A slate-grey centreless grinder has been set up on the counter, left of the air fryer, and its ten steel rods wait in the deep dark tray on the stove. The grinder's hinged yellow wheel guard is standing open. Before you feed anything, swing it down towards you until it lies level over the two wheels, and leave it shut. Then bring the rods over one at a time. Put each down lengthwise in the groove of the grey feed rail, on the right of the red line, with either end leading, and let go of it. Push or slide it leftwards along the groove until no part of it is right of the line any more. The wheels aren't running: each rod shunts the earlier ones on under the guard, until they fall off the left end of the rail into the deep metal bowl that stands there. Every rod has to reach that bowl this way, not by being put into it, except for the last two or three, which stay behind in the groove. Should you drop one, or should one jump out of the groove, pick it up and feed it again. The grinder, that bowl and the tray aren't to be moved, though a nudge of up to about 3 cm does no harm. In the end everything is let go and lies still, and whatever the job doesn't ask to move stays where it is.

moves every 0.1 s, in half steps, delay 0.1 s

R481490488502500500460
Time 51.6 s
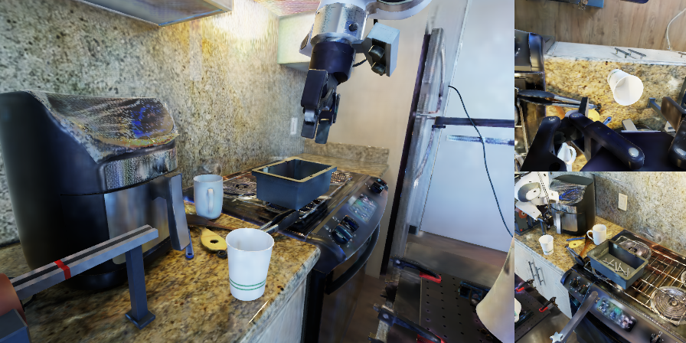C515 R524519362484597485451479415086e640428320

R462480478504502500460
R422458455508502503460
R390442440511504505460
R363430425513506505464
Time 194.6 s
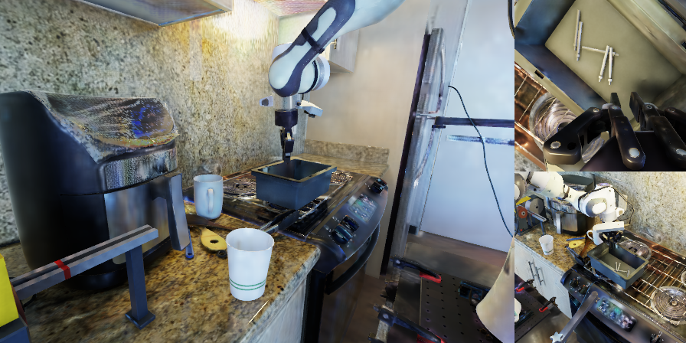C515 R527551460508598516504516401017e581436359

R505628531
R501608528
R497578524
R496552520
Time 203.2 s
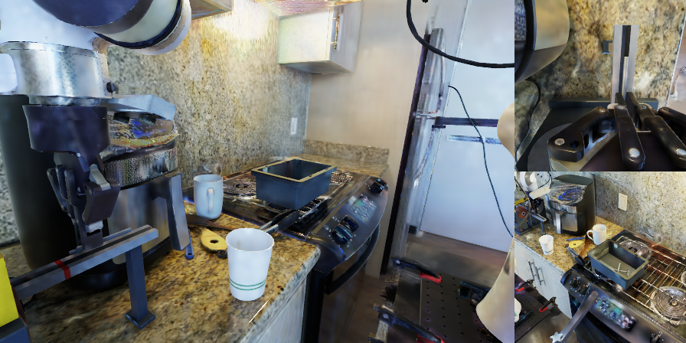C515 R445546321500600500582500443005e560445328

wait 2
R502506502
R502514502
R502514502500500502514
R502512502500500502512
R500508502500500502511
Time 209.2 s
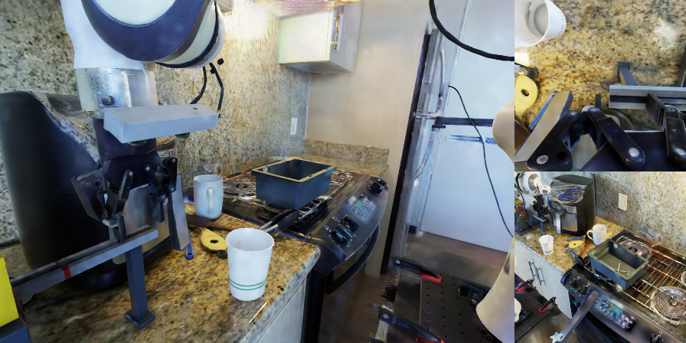C515 R454549335503600506444506417056e565440326

R489508469
R487508468
R487510468
R485510468
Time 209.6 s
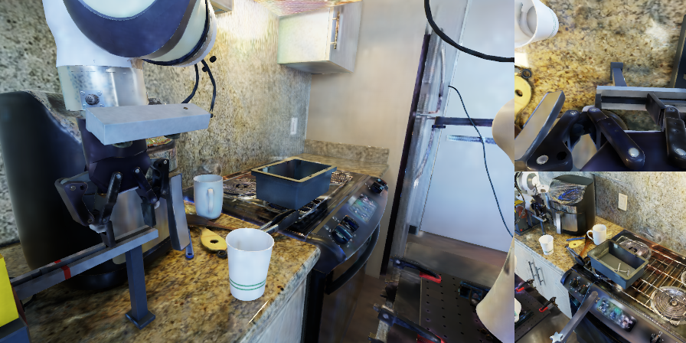C515 R452549331503600506444506417056e563442325

R485510468
R487512470
R487512470
R487514470
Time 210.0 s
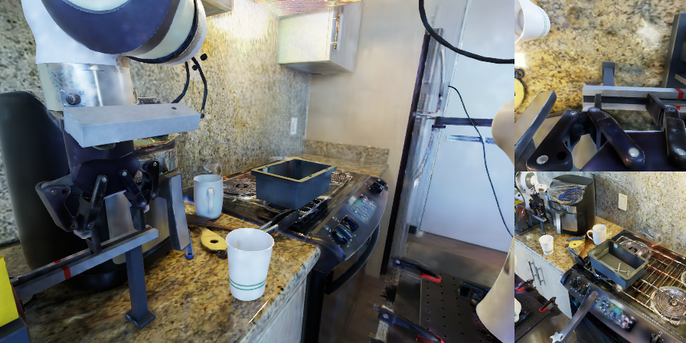C515 R450549328503600506444506417056e561443324

R487514470
R485510470
R485510470
R485512470
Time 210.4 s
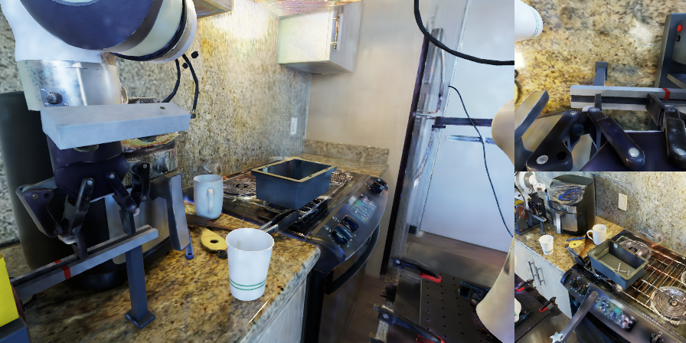C515 R448549324503600505444506417056e560445323

R490508477
R490506477
R488500477e487514495
R487500472
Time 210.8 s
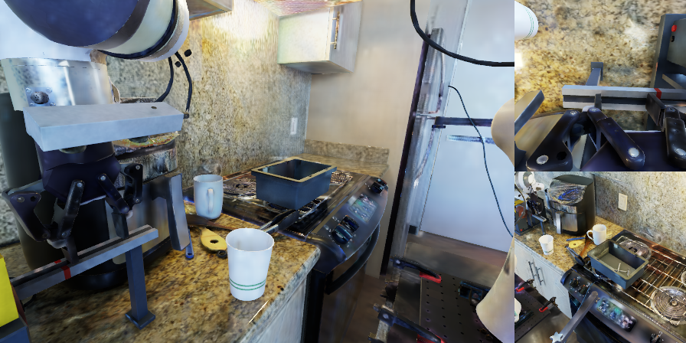C515 R446549322503600506444507417056e559446322

R487502474
R490504479
R492502481
R493502487
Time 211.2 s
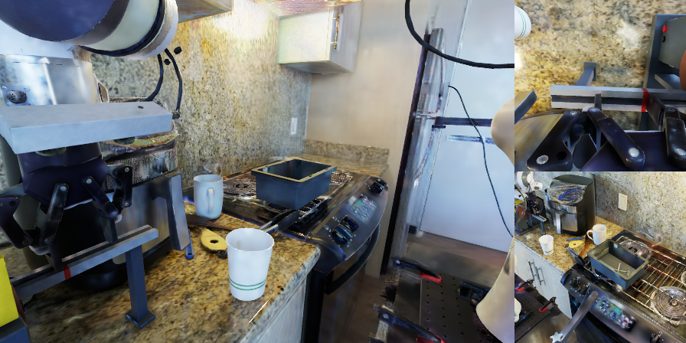C515 R444549319503600505444506417056e557447321

R497502492
R501504494
R500504496
R500500500500500500500
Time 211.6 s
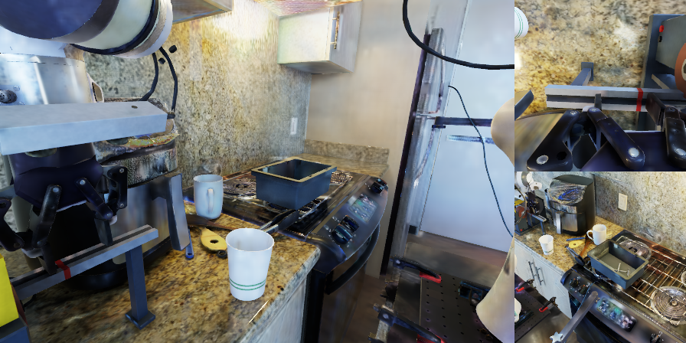C515 R444549318504600505444507417056e557448321

hold
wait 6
R502486502
R504470504
R518448520
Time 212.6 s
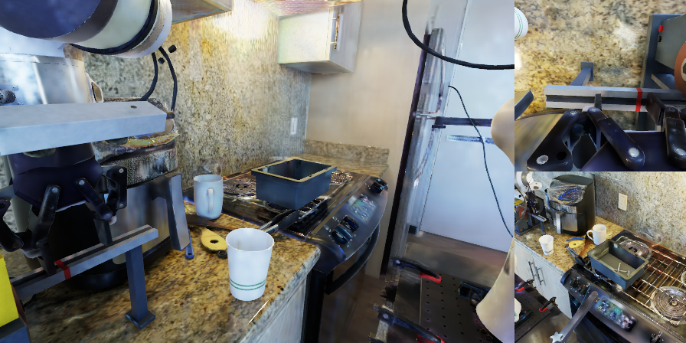C515 R443549318504600505444506417056e557448321

R534428538
R571424572500496498500
R601428604500492498500
R635440631500488498500
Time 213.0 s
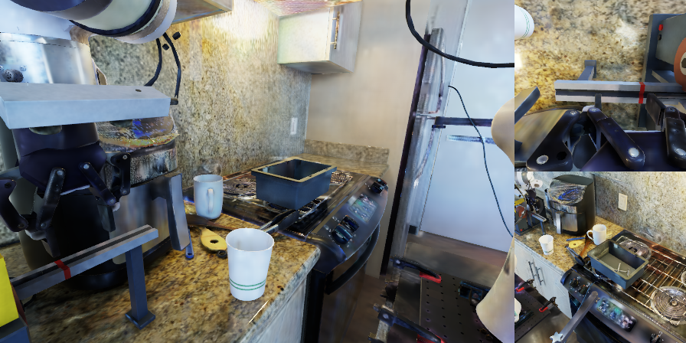C515 R446543323503600505444506417056e561444324

R657452644498486498500
R661460648498484500500
R661466646498484500500
R653472649498482502468
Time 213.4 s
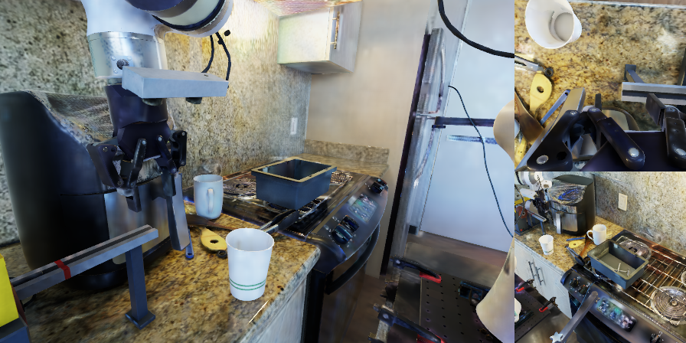C515 R464538345507600504448507415056e573435330

R643476650498482502468
R630480655498482504470
R620484658498482504479
R607486661498480504488
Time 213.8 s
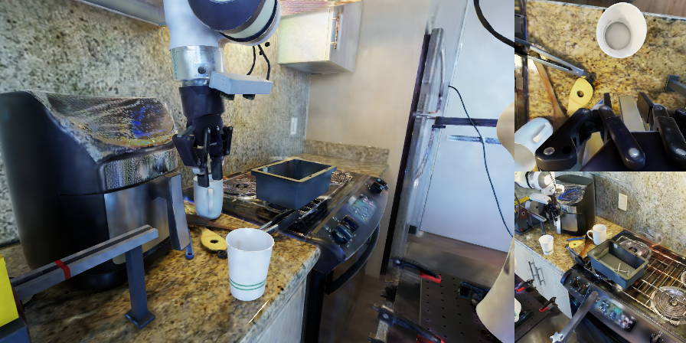C515 R481537369508600503453506412026e584429336

R599488664498480504500
R591488665498480502500
R587490666498480502500
R583490666498480502500
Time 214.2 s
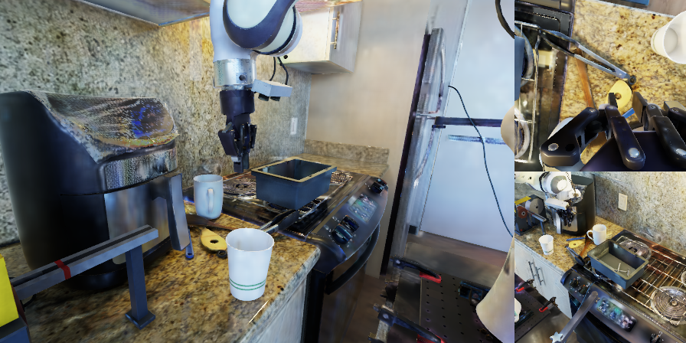C515 R494537394508600501460504408023e588428341

R578492667498480502500
R570494671498480502500
R564496672498482502500
R560498673496482502500
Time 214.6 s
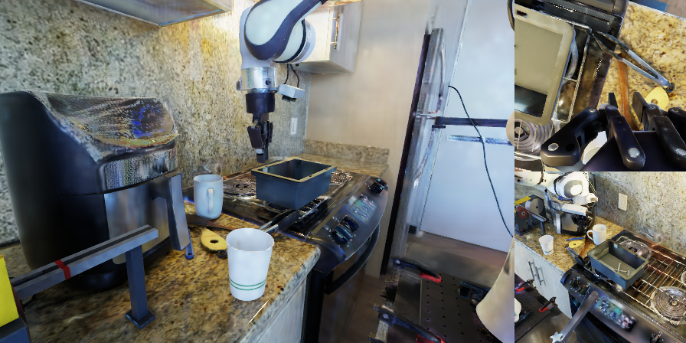C515 R506537419508600501468503405023e587430347

R560498673496482500500
R560496673496482498500
R560496673496482498500
R553494659496484498500
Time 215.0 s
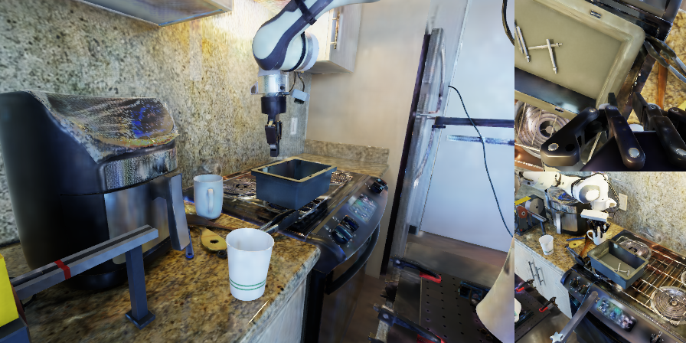C515 R516538444508600500474502403023e582434355

R548492646496484498500e464552577
R537492619496486498500e473546567
R526490595496488500500
R515488566496492500500
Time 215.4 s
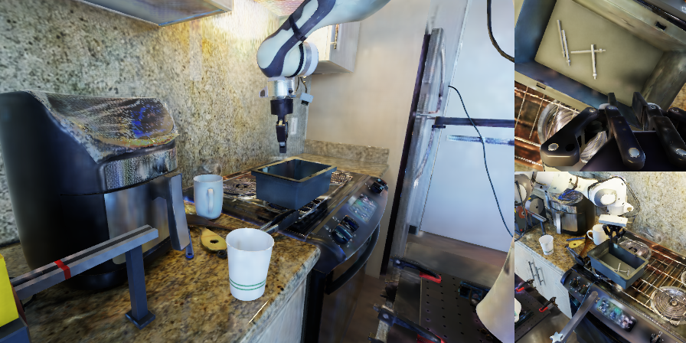C515 R523539463509600500479502402023e577440363

R507486545496492502500
R501484524498494502500
R500484514
R501482506
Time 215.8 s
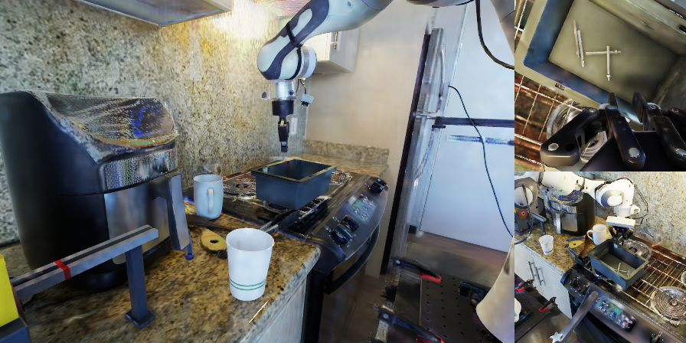C515 R524539468510600500481501402023e575443368

R502482504
R504482502
R504482502
R506486503
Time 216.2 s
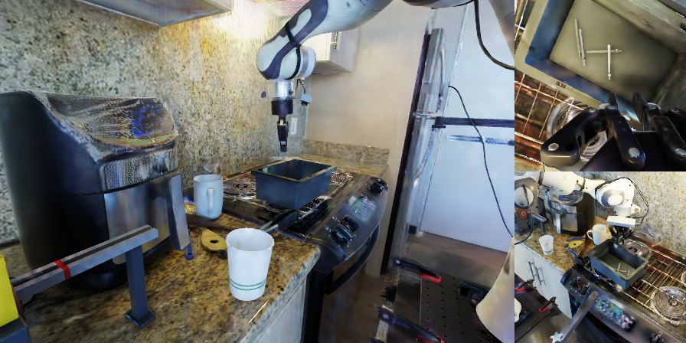C515 R524538469510600499482501402023e575444368

R504488500
R504494498
R500496496
R500498496
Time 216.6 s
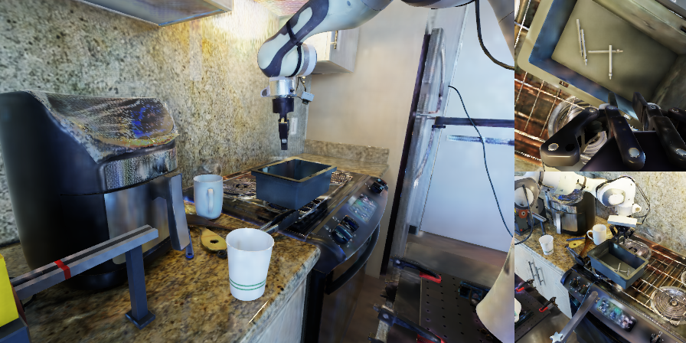C515 R524537470509600499483500402023e576444368

R500498496
R500498496
R500498496
R500498496
R500498496
R500498496
R500500496
R500500496
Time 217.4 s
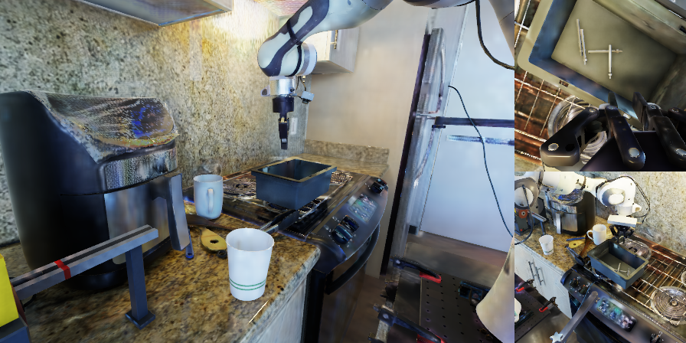C515 R524537469509600499483500402023e576443368

R502502496
R502502496
hold
hold
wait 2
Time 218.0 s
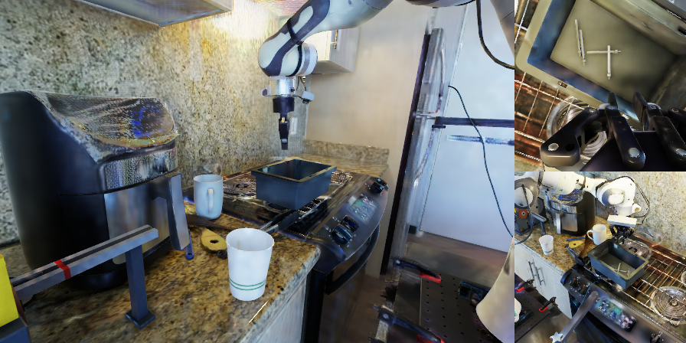C515 R524537469509600498483500402023e576443368

hold
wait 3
R510522505500498500500
R521544506500496500500
R533580508502494498500
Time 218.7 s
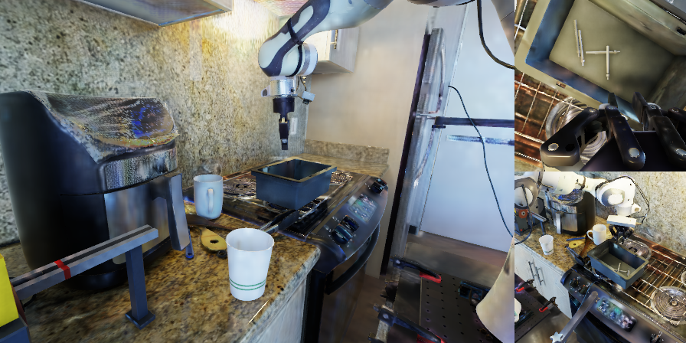C515 R525539468509600498483500401023e576443368

R543610511502492500500
R539622512502492500500
R531626513500494500500
R517622512
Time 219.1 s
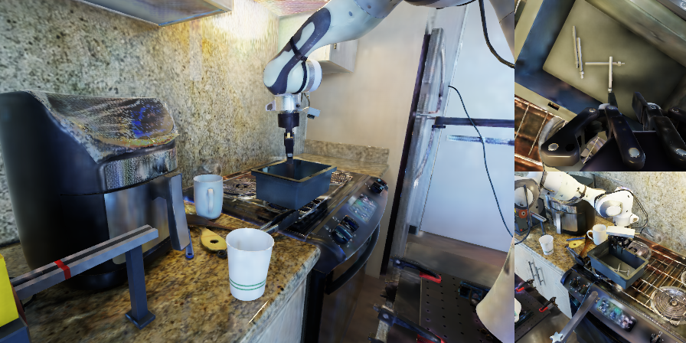C515 R531554468510600499486500401023e575444369

R509616513
R502594514
R500574516
R498552518
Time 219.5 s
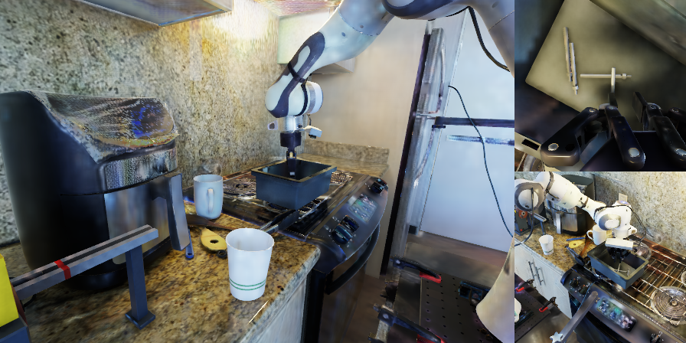C515 R533568467510599498486500401023e573448371

R498538520
R498532518
R498532518
R498534516
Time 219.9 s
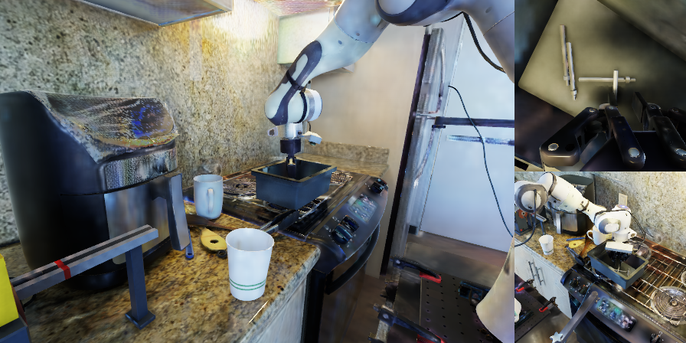C515 R533572467510599499486500401023e571450373

R498536516
R498530518
R498524518
R498518518
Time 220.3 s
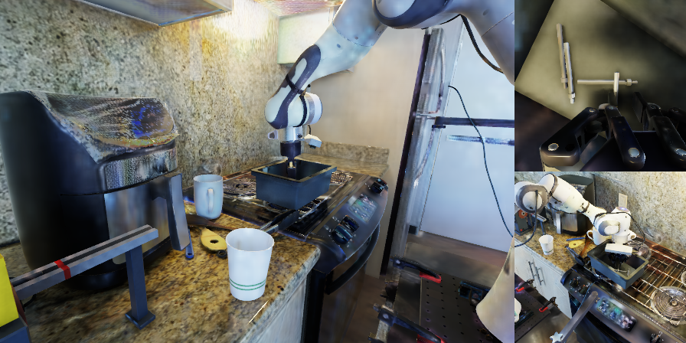C515 R533574467510599499486500401023e571450373

R496514518
R496514518
R496514518
R496512516
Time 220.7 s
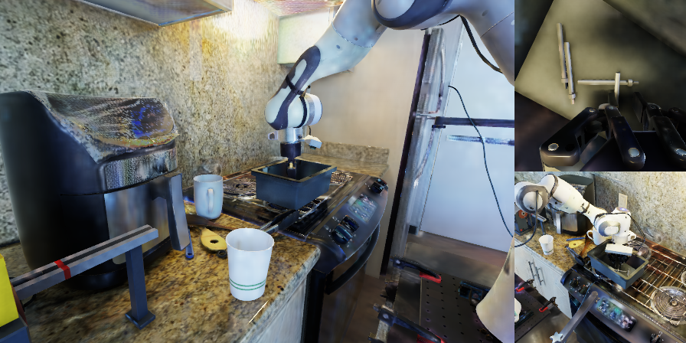C515 R533575467509600499486500401023e571451374

R496510514
R495504511
R495500508
R496498504
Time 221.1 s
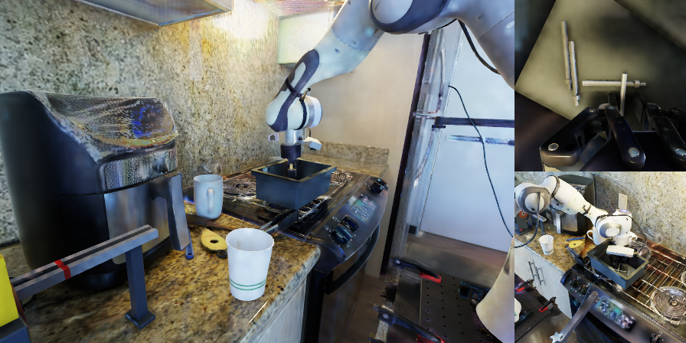C515 R533576469509600499487500401023e570452375

hold
hold
R502500496
R502498496
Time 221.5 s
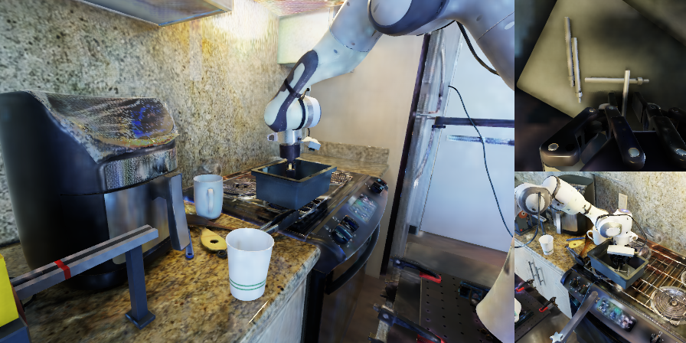C515 R533576469509600499487500401023e570453375

R502498496
R502498496
R502498496
R502498496
R502498496
R502498496
R502498496
R502498496
R502498496
R502498496
R502498496500500500477
R502498496500500500477
R502498496500500500479
R500500496500500500489
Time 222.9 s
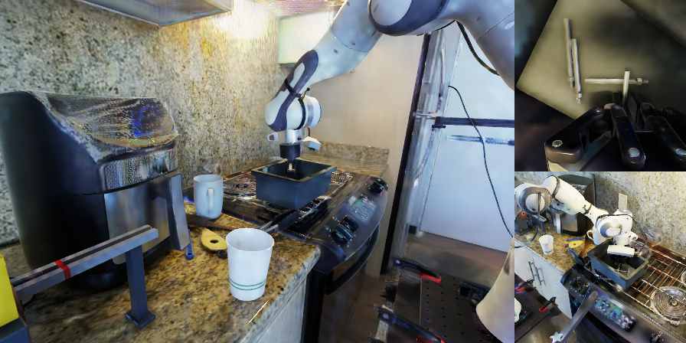C515 R533576469509600499487500401006e570452375

R500500498500500500494
R500500498500500500495
R500500498500500500495
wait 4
R498480498
R498460500
R489416493
R483378488
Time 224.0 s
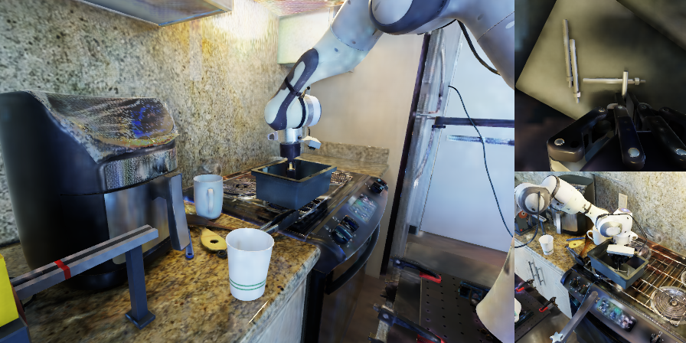C515 R532573468508600498487499401006e571450373

R468348462504498502495
R456334439506498505495
R444352401506492505495
R442380369504484502495
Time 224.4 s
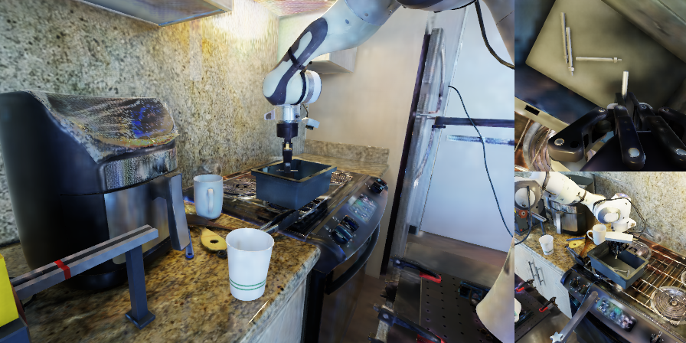C515 R525552462505600498490498401006e577442366

R440422345504474500495
R442452331502468500495
R442472327502464500495
R442480329504462500495
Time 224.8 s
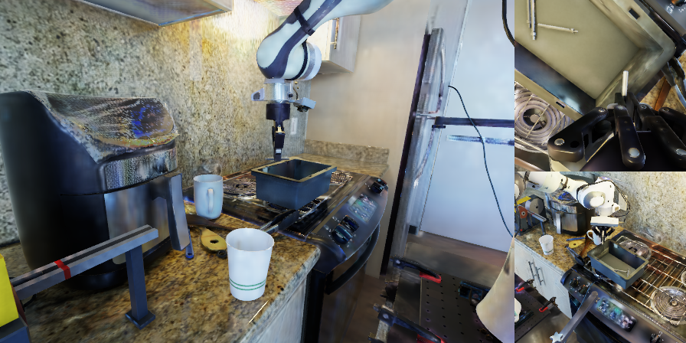C515 R513542436504600497506496400006e584433354

R440482334506460503495
R437480338508460505495
R435480342508458505495
R433478344508458505495
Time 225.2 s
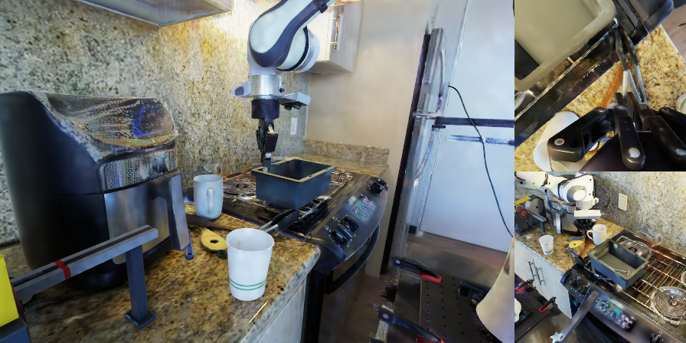C515 R503540408504600496528495404006e590428346

R430478348509458507495
R428478349509460507495
R424482351507460507495
R419484352507460507495
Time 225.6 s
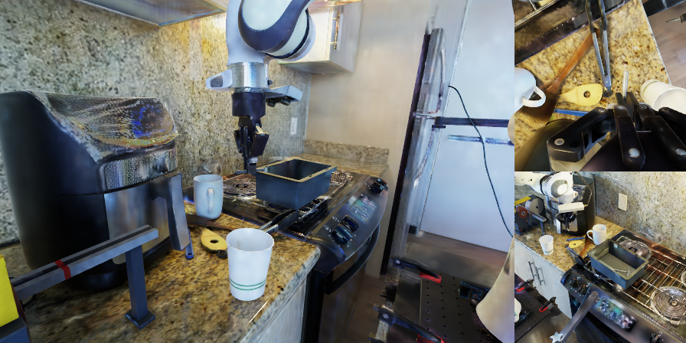C515 R493538381504600496549495413006e592427340

R411488358507460507495
R400492362507460507495
R383498371507462507495
R364506379507462507495
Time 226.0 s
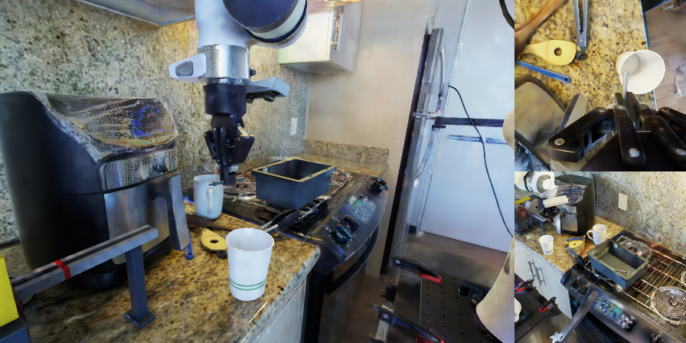C515 R483536355502600497566496425006e589427335

R345520389506464505495
R332532395506466505495
R339538412506472503495
R347542423504476500495
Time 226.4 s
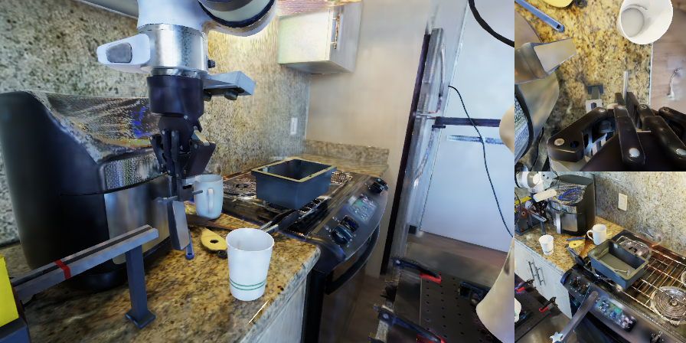C515 R465538335500600498578499438006e579432332

R379540449504482500495
R407536468504488500495
R431530486506494501495
R448524494506496501495
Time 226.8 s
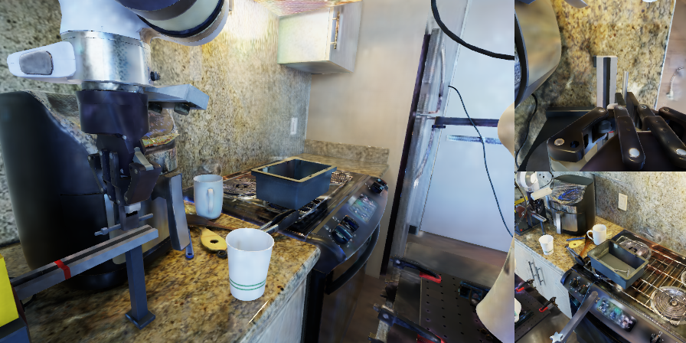C515 R453543325500600498582499443006e568438330

R458520497e461530506
R464518498e465528506
R468514503
R471510511
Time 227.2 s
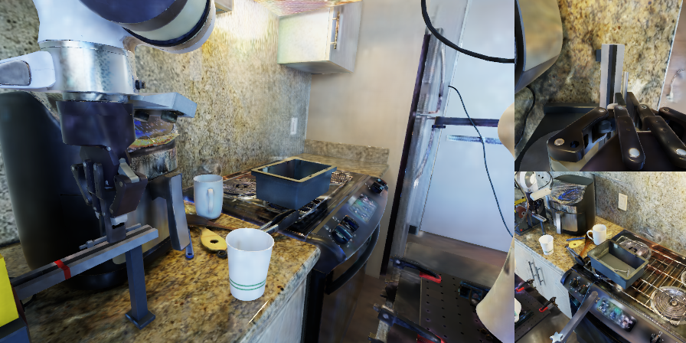C515 R451545323500600499584499446006e565440330

R472508513504504500495
R474506515504506500495
R474506513504504500495
R474506513
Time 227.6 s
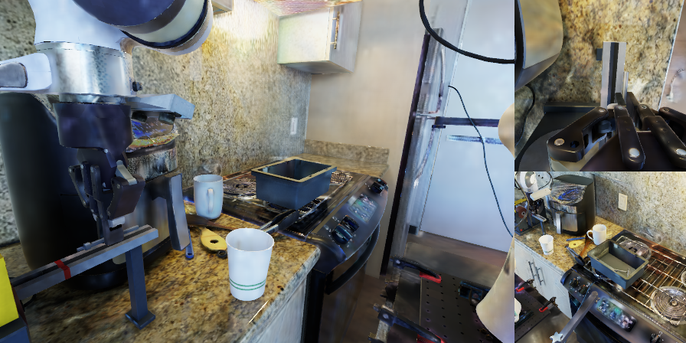C515 R450545323500600499584499445006e564441330

R479506510
R485506506
R492504503
hold
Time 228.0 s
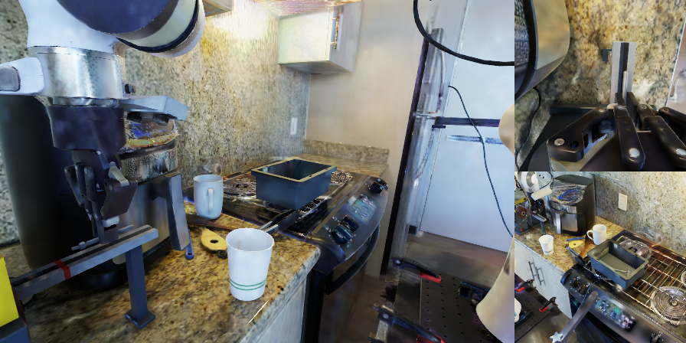C515 R448547325500600500583500444006e562442330

hold
R502496498
R504496498
R504498500
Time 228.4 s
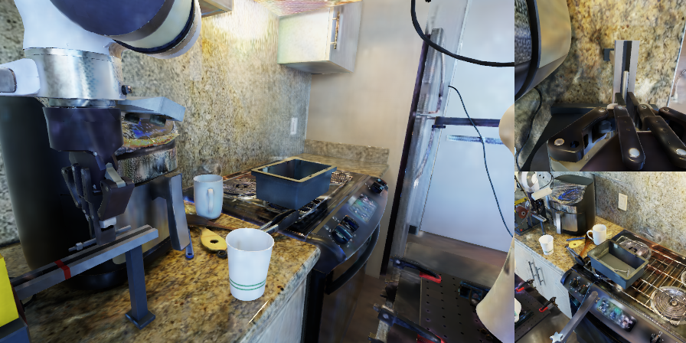C515 R447546325500600500583500444006e561443330

R504498500
R504498500
R504498500
R504498500
R504498500
R504498500
R504498500
R504498500
R504498500
R504498500
R504498500
R504500500
R504500500
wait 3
R500506500
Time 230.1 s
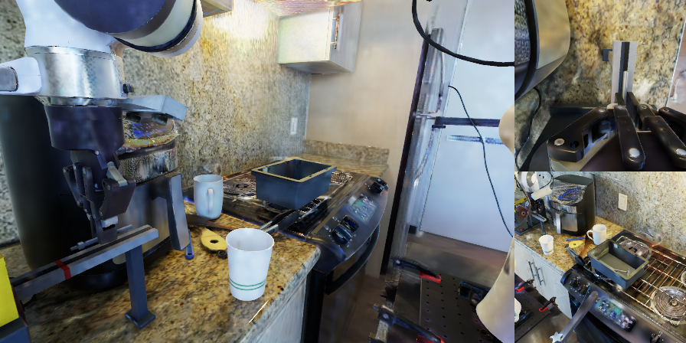C515 R448546325500600500583500444006e562443330

R498514500
R498512500500500500514
R496510500500500502512
R492506501500500502512
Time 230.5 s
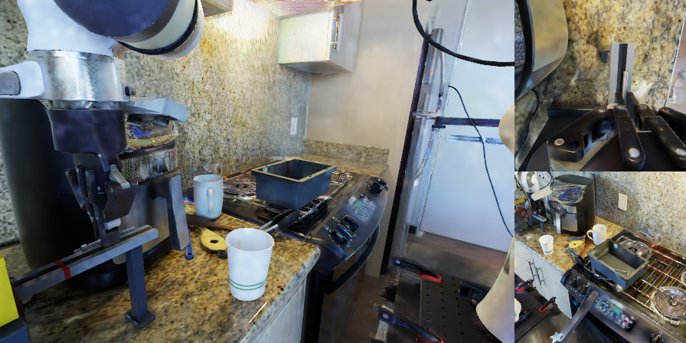C515 R449547325501600500583499444014e562443330

R492506501
R490504501
R490504501
R490504501
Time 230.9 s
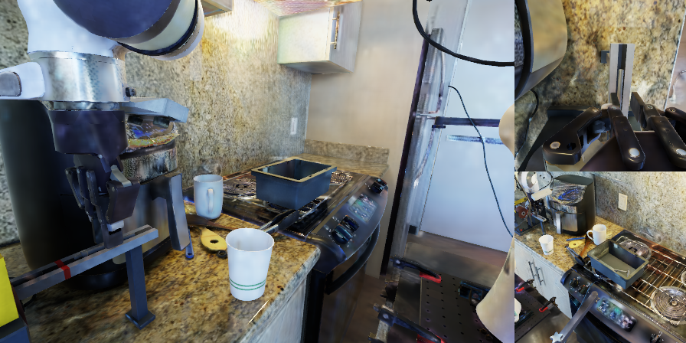C515 R449547325501600500583499444018e562443330

R492504501
R494506501
R494506501
R496506500
